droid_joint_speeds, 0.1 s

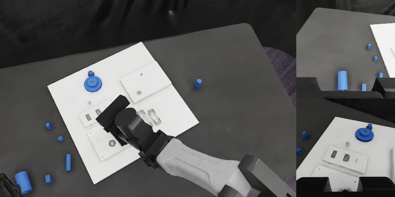R joints 33 111 63 13 0 0, 419 21 34, 69 44 -57, 54 -84 0, 10. L joints 11 61 44 -23 2 2, 297 303 133, 76 11 -64, 14 -99 0, 32. Camera 159 -2 780, 40 -13 -91, -29 -96 1

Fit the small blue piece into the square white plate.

[0.00, 0.00, 0.03, -0.03, 0.00, 0.00, 1.00, 0.00, 0.00, 0.00, 0.00, 0.00, 0.00, 0.57]
